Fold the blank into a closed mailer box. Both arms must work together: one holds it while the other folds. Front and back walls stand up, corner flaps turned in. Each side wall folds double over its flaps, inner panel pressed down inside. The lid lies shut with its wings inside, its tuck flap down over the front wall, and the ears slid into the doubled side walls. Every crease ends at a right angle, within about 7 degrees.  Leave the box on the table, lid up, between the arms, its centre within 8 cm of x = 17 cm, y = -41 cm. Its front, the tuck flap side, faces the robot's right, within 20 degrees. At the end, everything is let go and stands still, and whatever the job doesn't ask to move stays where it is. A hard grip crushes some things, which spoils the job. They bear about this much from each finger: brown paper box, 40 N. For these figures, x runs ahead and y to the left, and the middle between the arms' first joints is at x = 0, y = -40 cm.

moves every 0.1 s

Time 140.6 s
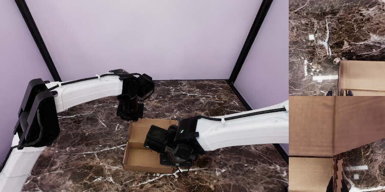C540 R525639321503593537600501491008 L484630360495598521599507491014

L505505504497502498495
L505505503497502498500
L504504503498502498500
L504505503498502498500
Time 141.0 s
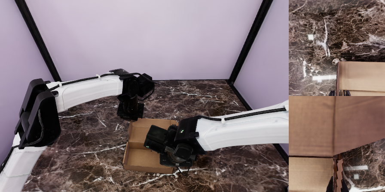C540 R525639321503593537600501491008 L484631361496598521599506490010

L503505503
L503503503499501499495
L502501502499500499495
L501499501500500499495
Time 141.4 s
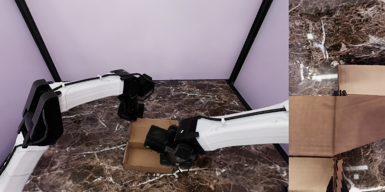C540 R525639321503593537600501490008 L485632361497598519599505489001

hold
hold
hold
L500498499500500500507
L500499499500500500507
